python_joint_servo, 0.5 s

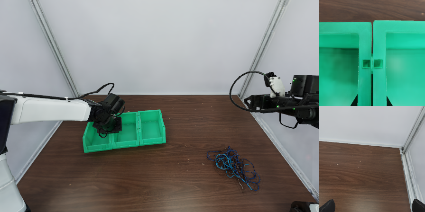R joints -5 70 50 -8 -9 -6, 394 -409 220, 88 7 -47, 10 -99 3, 93. L joints -31 106 69 -29 -19 -35, 385 226 51, 49 8 -87, 14 -99 -1, 22. Camera -87 6 581, 78 0 -63, 0 -100 0
right.servo_j([-0.086, 1.230, 0.869, -0.136, -0.161, -0.113])
right.gripper.move(0.093)
left.servo_j([-0.550, 1.858, 1.199, -0.501, -0.328, -0.618])
left.gripper.move(0.022)

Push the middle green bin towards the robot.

left.servo_j([-0.751, 1.739, 1.068, -0.538, -0.369, -0.724])
left.gripper.move(0.000)
